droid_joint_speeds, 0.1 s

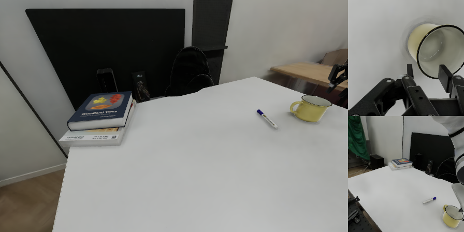R joints -13 29 -24 -119 41 143 -18, 490 -333 124, 17 13 -98, 73 64 22, 42. Camera 298 447 377, 75 -33 -58, -42 -91 -2

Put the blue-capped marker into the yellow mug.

[-0.01, 0.00, 0.02, -0.01, -0.01, 0.01, 0.01, 0.52]
